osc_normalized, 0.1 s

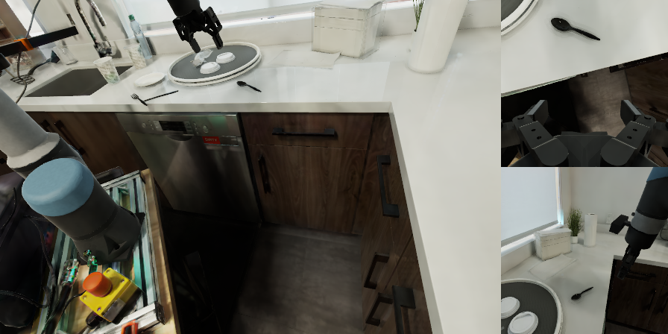R 428 -293 206, 10 -22 -97, -51 -85 14, 85. Camera -351 -446 420, 73 10 -67, -1 -99 -16

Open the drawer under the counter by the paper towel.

[-0.044, -0.122, -0.058, -0.031, 0.015, 0.013, -1.00]
